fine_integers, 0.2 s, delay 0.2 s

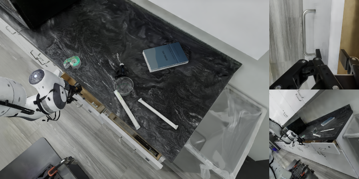R 477 306 -64, 25 2 -97, 97 4 25, 39. Camera 397 -214 843, 33 31 -89, 69 -73 0
47692,30626,-6382,20443,21365,2774,3944

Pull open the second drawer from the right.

44532,30709,-6373,20637,21601,2219,3989
